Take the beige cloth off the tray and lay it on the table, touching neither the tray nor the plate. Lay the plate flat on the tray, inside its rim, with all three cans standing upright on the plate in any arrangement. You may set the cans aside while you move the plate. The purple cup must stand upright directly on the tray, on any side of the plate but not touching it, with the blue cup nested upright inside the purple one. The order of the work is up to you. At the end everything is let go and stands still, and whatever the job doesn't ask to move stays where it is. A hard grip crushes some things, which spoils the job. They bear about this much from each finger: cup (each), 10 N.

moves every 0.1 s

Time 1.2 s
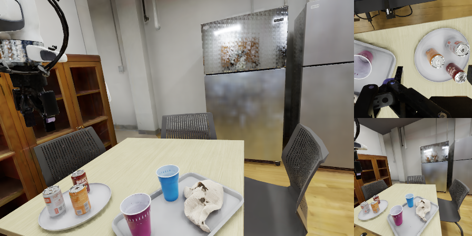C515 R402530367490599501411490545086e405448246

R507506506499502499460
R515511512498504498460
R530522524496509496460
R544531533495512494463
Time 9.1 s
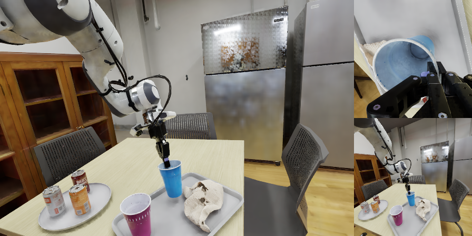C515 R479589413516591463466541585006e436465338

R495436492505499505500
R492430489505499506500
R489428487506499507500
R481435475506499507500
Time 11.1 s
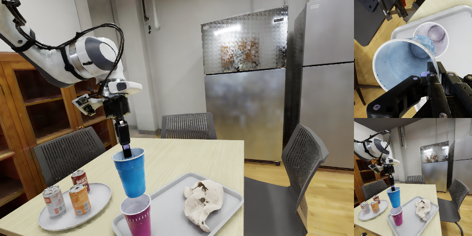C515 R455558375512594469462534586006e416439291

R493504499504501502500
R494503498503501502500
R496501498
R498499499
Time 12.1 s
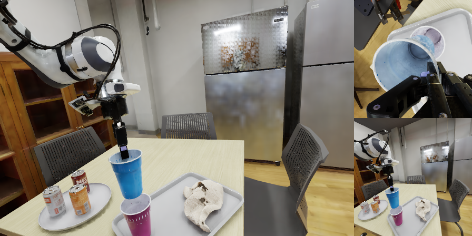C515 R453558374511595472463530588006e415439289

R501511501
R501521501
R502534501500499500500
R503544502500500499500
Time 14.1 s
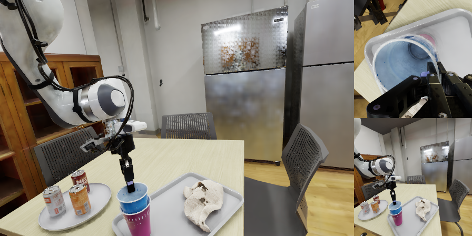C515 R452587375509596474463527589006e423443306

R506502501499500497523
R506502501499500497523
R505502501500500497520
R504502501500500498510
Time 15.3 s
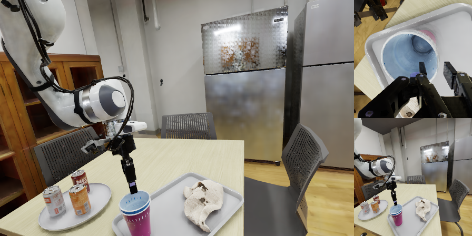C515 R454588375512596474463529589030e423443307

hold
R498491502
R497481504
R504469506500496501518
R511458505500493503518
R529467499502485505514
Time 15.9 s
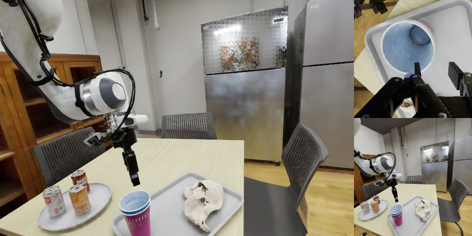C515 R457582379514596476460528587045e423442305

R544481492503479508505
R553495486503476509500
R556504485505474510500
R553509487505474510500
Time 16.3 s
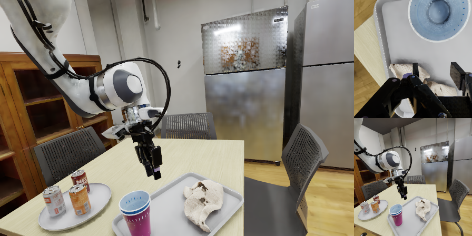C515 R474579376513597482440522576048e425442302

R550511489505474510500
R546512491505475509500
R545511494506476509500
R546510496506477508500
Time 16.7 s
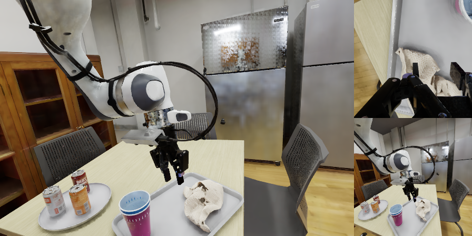C515 R488582372509599488422514560048e430443303

R547509497506477508500
R545509498505478507500
R542510499505479507500
R532513501505482506500
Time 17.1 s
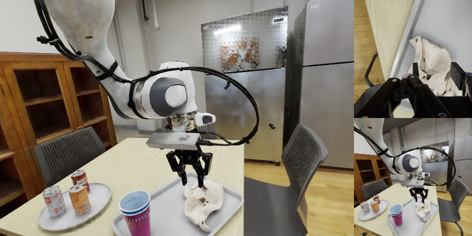C515 R502584369505600493410507543048e436445305

R523516503505484505500
R513517504504487504500
R506515505504490504500
R502510506503493503500
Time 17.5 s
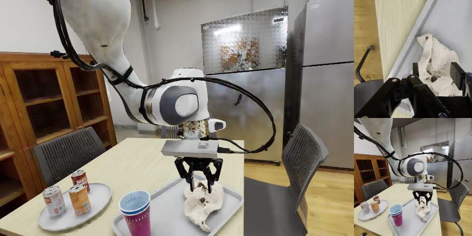C515 R506589369502600495406503533048e440447308

R501504506503495502500
R501500506503497502500
R501498505503498502500
R500498504503499502500
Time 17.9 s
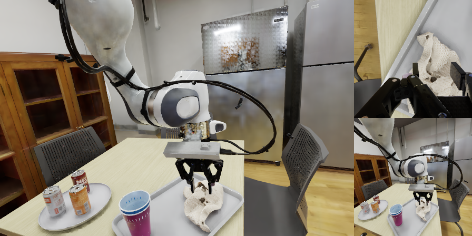C515 R506590370502600496405503531048e441448309

R500498503503499502500
R500499502503499501500
hold
hold
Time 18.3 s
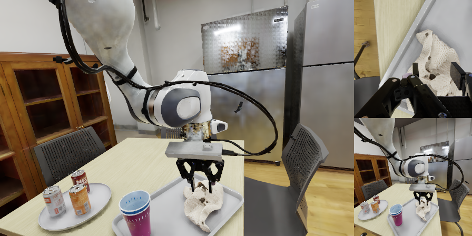C515 R507590370500600498405501530048e441448309

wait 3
R499500499
R498500498
R498509498
R498518499
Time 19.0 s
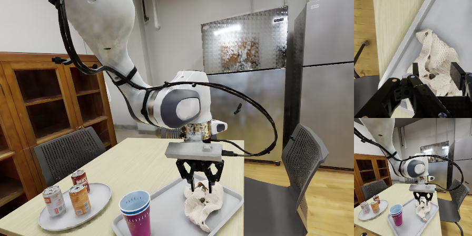C515 R506590370501600499405501530048e442449310

R498533499
R498545500
R498549501
R499548502
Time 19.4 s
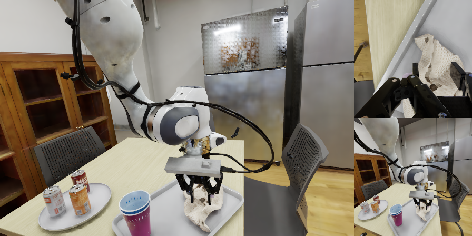C515 R505601370501600499405501530048e446452314

R501541502
R503535503
R505526504
R506519505
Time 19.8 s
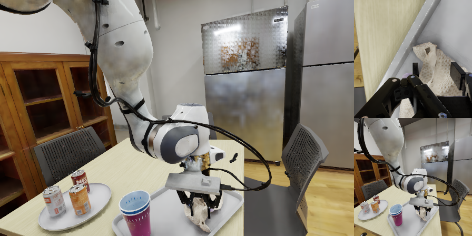C515 R504612369501600499405501530048e450457319

R505512505
R505507505
R504505505500500501460
R504505504500500501460
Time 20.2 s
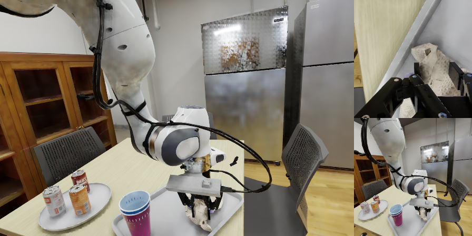C515 R504612370501600499405501530040e451458320

R504505504500500500460
R503506502499499500464
R502506502499499500464
R502505502499499500464
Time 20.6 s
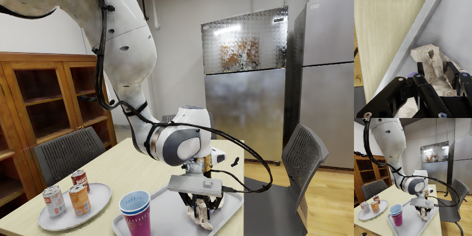C515 R505613370501600499405501530035e452459320

R501504501
R500502500
hold
hold
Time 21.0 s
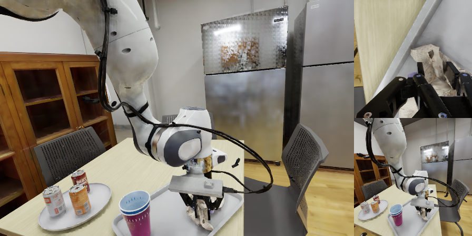C515 R506614371501600499405501530035e452459321

hold
R499492500
R499483502
R499465504
R499447506
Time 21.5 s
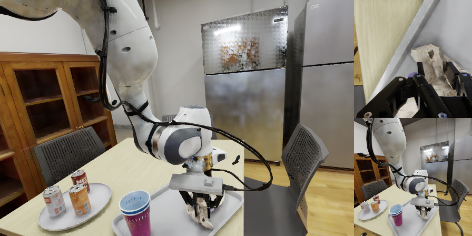C515 R506612372500600499404500529035e451458320

R499426509
R498411510
R496403510
R495401510
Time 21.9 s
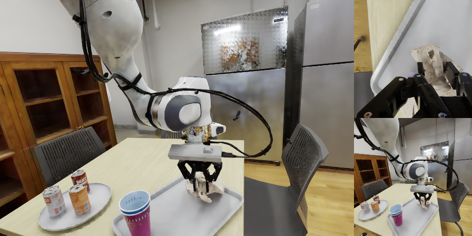C515 R506590378500600500404500527035e443451313

R490406515499503499490
R486411519499503499490
R475429532498503499490
R466444543498503499490
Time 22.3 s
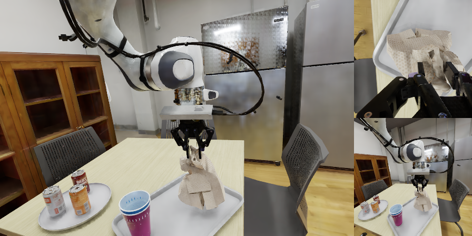C515 R503567387500600501404499528034e435445306

R457465554498503499490
R453481559498503499490
R453491560497503499490
R455496561497503499490
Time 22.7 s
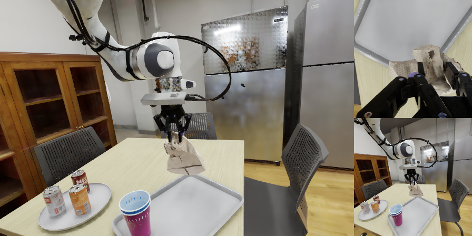C515 R487561406499600501404499527034e432446311

R458497563497503499490
R459497564497503499490
R460496565497503499490
R460495566498503498490
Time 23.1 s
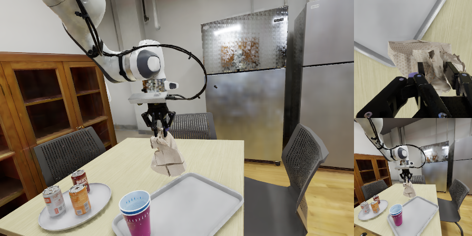C515 R473562426499600501404498527034e433451321

R460495567498503498490
R459495568498503498490
R460505565498503498490
R461515563498503498490
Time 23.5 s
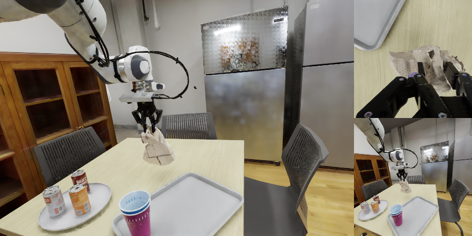C515 R458563446498600501404498527034e432459333

R473538543498504498490
R483556525498504498490
R496567506498503498490
R504570496500503497490
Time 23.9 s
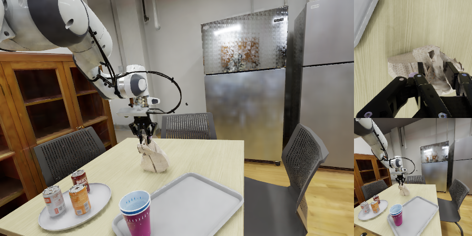C515 R451582453497600498404498527034e432469344

R506562491501503497490
R506554488501503497490
R505544488501503497490
R504538490501502497490
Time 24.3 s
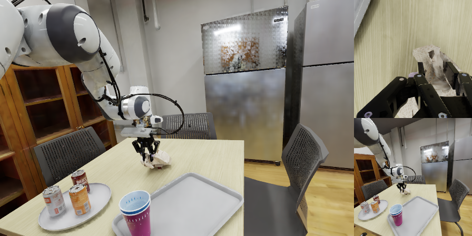C515 R451602450497600498404498528034e434477348

R504532492501502497490
R504529494501502497490
R505520496501502497490
R505513497502502497490
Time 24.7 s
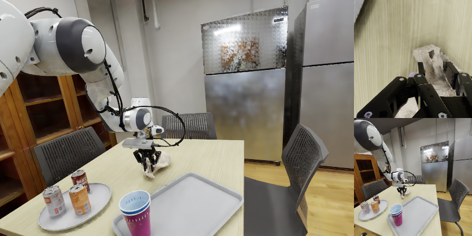C515 R451613448498600497404498528034e435481351

R504503499502502497490
R504497499501502497490
R504494499501502497490
R504494498501502497490
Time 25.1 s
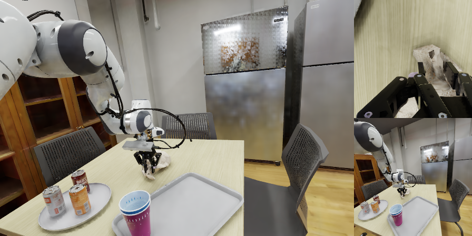C515 R451615448498600498404498528034e435482351

R504494498501502497490
R503494498501502497490
R503495498500502498490
R502495497
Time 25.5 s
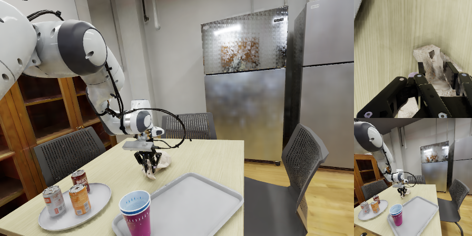C515 R452614449499600499404500529034e435482351

R501495497
R500495497
R499496498
R499497499
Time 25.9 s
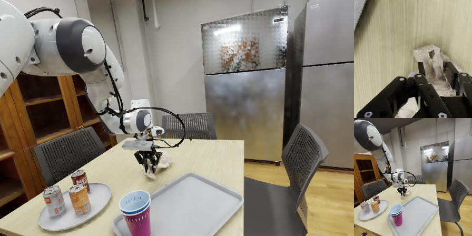C515 R453613448500600499405500530034e435481351

R499498499
hold
hold
hold
hold
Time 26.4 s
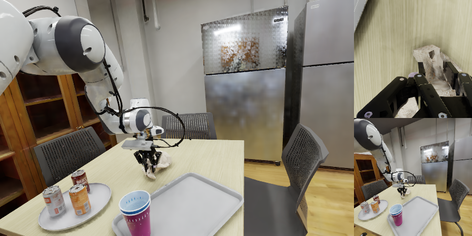C515 R452613448500600499405500530033e435481351

R500500500500500500540
R500500501500500500540
R500500501500500500540
R500500501500500500540
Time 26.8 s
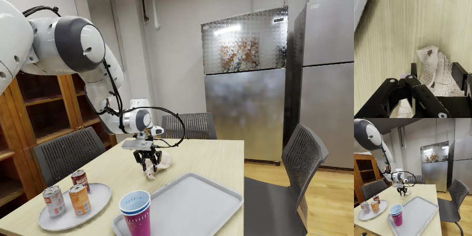C515 R452613448500600499405501530057e434481351

R500500501500500500534
R500500501500500500525
R500490501500500500516
R500480501500500500506
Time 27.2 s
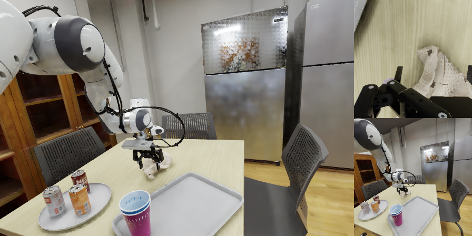C515 R452612448500600499405501530087e434480350

R498460499
R495443496
R479436489
R463435483
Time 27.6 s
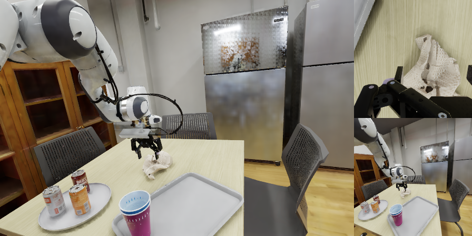C515 R451597449502600500404502530086e432473346

R441453475
R427471470
R420487467
R420496466
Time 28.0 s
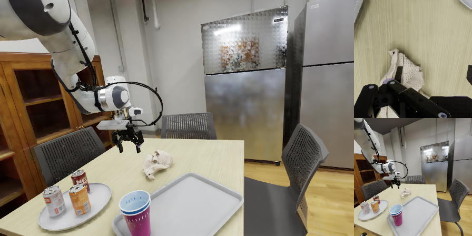C515 R430587443501600498404502529086e424463339

R423498469
R425498471
R426497473
R427496474
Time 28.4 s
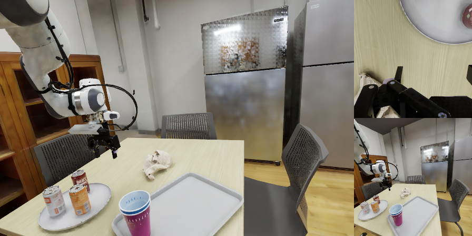C515 R406587436500600497404501530086e416458336

R431496476
R435496478
R446497482
R455497485
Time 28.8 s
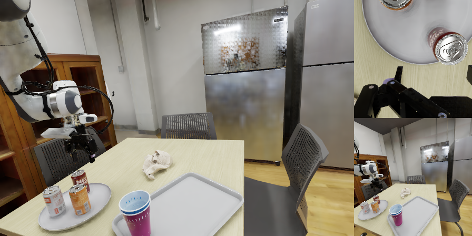C515 R385586429500600497405501530086e410456333

R468498490
R478498494
R489499498
R495499500
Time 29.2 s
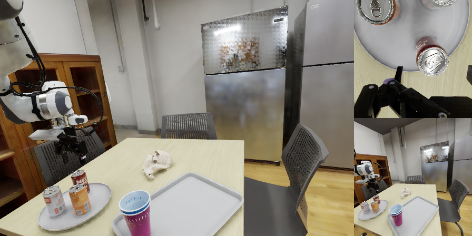C515 R378586427501600497405501530086e408455332

R498499502
R499499502
R499499502
R499499502
hold
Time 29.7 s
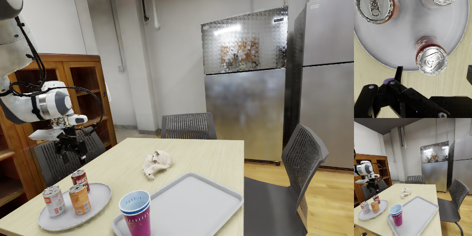C515 R378586427501600498405501530086e408455332

hold
hold
hold
hold
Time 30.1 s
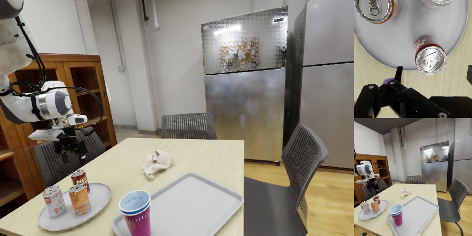C515 R378586427500600499405501530086e408455331

R499509502
R498517504
R498529505
R497541506
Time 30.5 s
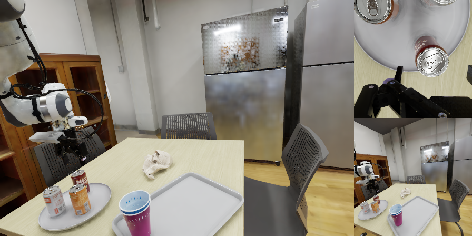C515 R378589427500600499405500530086e408456333

R498544506
R499543506
R500534507
R500525508
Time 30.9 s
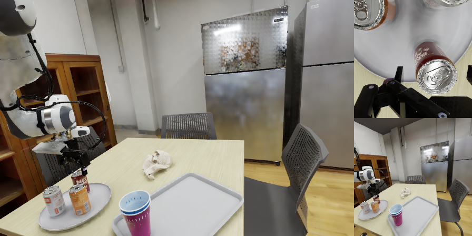C515 R378600426499600499405500530086e408461338

R499515509
R499509509
R499506509
R499506509
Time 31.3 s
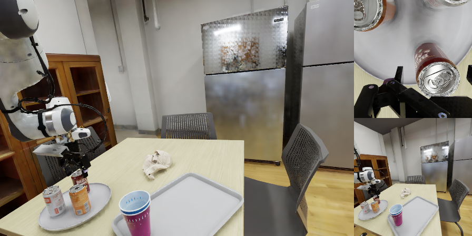C515 R377601426499600499405500530086e408462339

R499506508500500499460
R499505508500500499460
R499505507500500499460
R499504505500500499460
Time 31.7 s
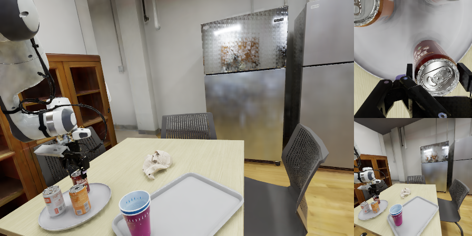C515 R377602428500600499405500530060e407462340

R500502503500500499460
R500502501499500500460
R501502501499500500460
R501502501499500500460
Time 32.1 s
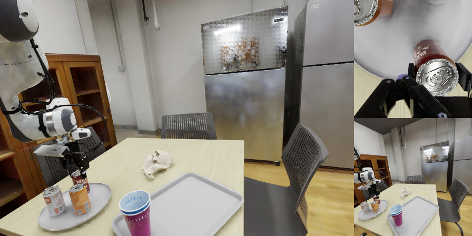C515 R377602428500600499405500530058e407463340

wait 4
R502491500
R503480500
R521467497
R539455492
R563459485
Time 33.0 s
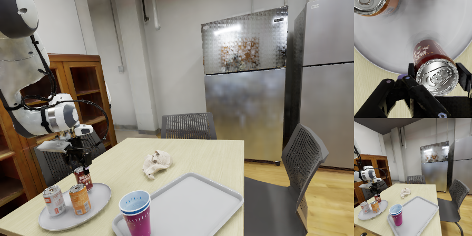C515 R383597431501600500405501531058e409461338

R579468478
R587479471
R586487467498498502490
R582490468499498503490
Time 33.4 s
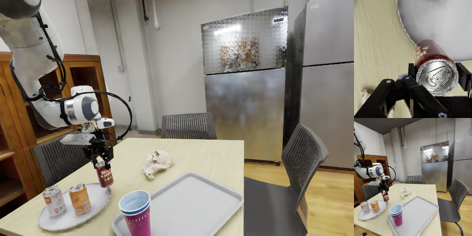C515 R410593426503600498405503531058e417456333

R578490471500498503490
R571491474501498503490
R564491477502498503490
R549499480502498503490
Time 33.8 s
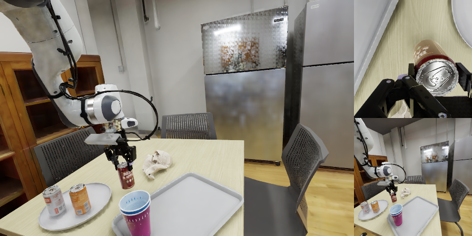C515 R434594421503600497405503532058e424455330

R536506483502498503490
R520510487502498503490
R508513491502498503490
R501513494502498503490
